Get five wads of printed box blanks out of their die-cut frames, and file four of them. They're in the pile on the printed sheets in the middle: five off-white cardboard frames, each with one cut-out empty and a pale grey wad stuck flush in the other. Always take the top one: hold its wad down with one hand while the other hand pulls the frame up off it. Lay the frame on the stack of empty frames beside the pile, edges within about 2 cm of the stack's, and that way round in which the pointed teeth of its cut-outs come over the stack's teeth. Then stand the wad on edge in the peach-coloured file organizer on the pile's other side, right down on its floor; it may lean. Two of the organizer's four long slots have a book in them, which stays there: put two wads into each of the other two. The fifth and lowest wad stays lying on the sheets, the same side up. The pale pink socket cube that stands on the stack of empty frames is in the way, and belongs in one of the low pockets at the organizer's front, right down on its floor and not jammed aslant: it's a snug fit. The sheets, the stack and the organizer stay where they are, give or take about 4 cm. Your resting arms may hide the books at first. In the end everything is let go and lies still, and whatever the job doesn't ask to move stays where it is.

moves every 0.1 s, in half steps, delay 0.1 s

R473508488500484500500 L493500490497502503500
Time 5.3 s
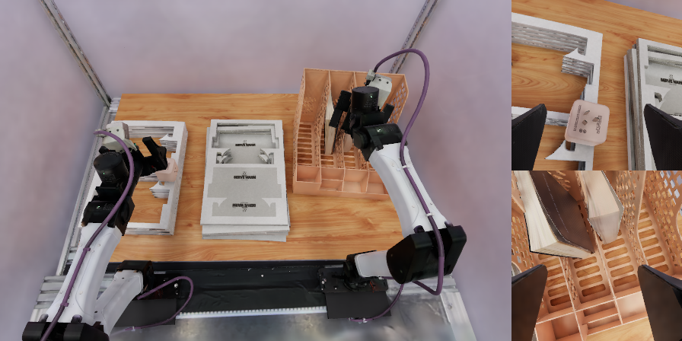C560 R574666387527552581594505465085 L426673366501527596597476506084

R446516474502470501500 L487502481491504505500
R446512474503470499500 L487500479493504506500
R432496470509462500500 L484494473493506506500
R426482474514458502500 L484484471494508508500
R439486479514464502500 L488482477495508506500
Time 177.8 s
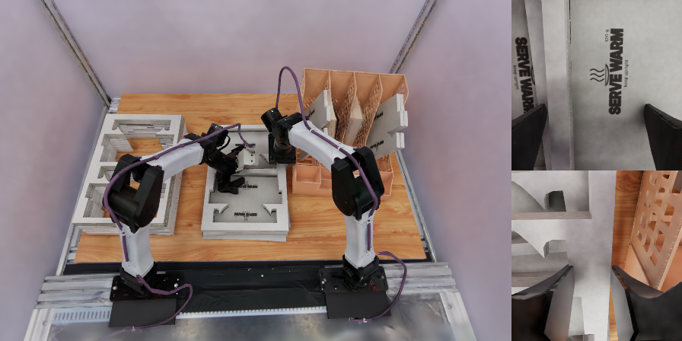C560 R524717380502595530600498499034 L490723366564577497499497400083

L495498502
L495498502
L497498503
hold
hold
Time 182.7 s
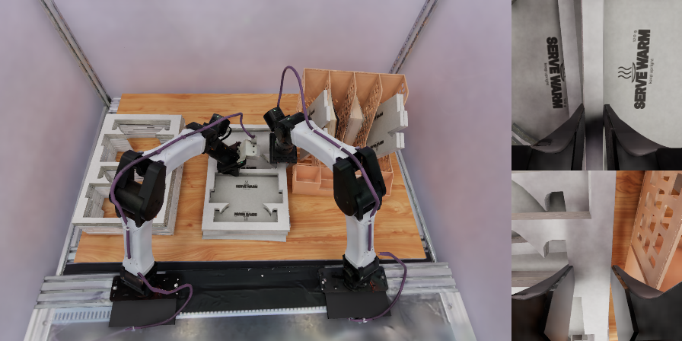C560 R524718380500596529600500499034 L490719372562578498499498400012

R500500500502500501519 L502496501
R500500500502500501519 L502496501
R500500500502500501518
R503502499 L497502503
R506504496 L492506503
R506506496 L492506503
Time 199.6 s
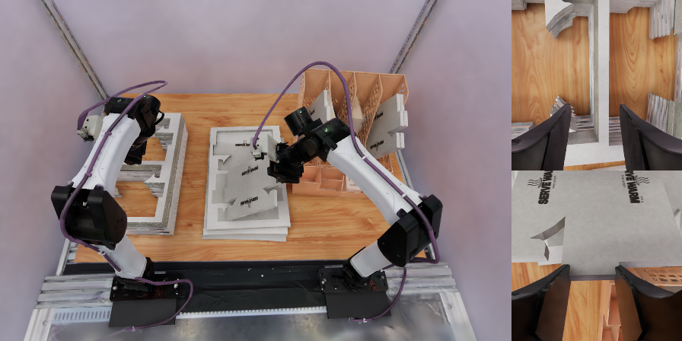C560 R516683351443582507501492600041 L408683366434574512501485599040

R490442517522500514500
R492470514514500508500
R492494512505500504500
R494508508
R498510505
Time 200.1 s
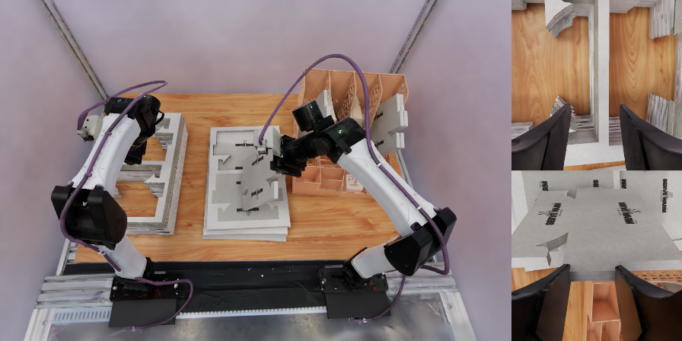C560 R516673352437576517502480598041 L408683366434574512501485599040

R498512504
R499512502
R499514502
R500514500
R500512500
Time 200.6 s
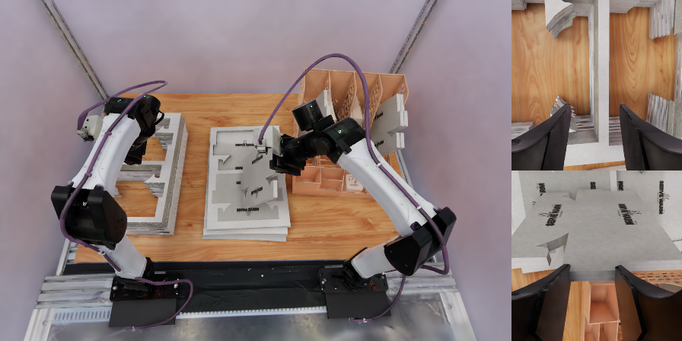C560 R515673353436575517502479598041 L408683366434574512501485599040

R501510498
R501510498
R502508496
R502508496
R502508496
R502508496
R502506496
R502506496
R502506496
R502506496
R502506496
R502506496
R502506496
R505480504510504491490 L502500501500514500500
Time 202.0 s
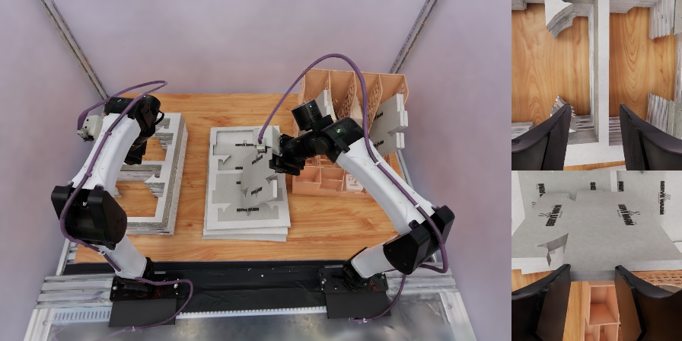C560 R515674353436575517502480598041 L408683366434574512501485599040

R508454512524510486490 L504498502500530500500
R512430523537514481490 L505498502500544500500
R518406532547520477490 L507488503503552499500
R524390544554526476490 L509480509506556496500
R525380548559526480490 L510482511506558496500
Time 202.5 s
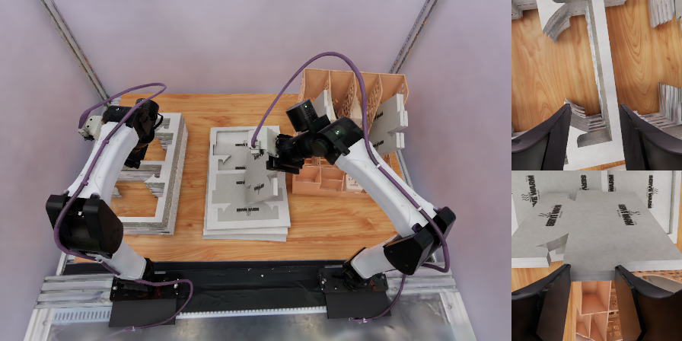C560 R515669354443578526501470595040 L408684365437574521518488598040

R523376547561526481490 L510488513503558497500
R524376545560526483490 L509490515503558497500
R527374547561528481490 L512490518503560497500
R531370549563528482490 L512490518503560497500
R546370544565528483490 L512488516506562496500
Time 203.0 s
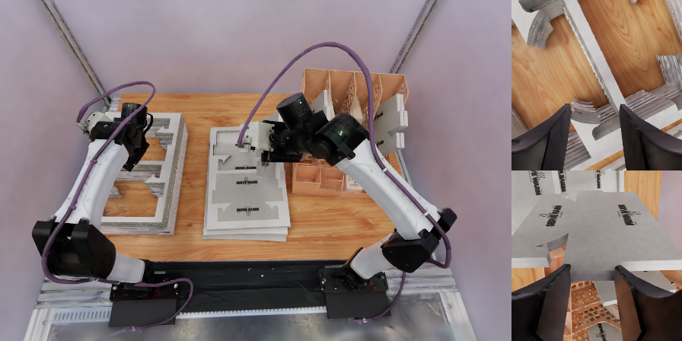C560 R515655359456575549503446584040 L409683364447576539547489587040

R559370539565528483490 L514486517506562496500
R585376531565530483490 L514486517508560497500
R598376522563530486490 L515484520508556497500
R586384514554526496490 L513488519508542497500
R582390508550524500490 L514488517510536498500
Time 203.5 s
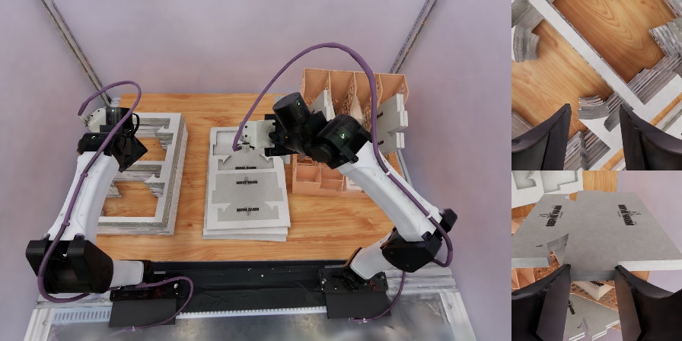C560 R522647363470568567499430571040 L410683365462577551571489570040

R576402507548522501490 L512488516510530498500
R572416510544522500490 L511486514511528496500
R571420508539520500490 L507482514511524496500
R568416510540522503490 L507484514512522497500
R563414511540522504490 L508484512512520497500
